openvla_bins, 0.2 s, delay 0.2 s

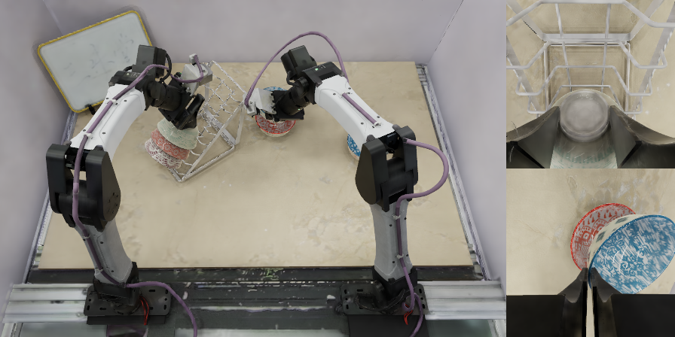R 76 -139 1031, -46 24 85, -17 -97 18, 2. L -171 -139 999, 48 3 88, 63 69 -36, 52. Camera 963, 1 -48 -87

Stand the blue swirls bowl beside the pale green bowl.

129 130 121 123 139 148 0 129 128 127 128 128 128 191
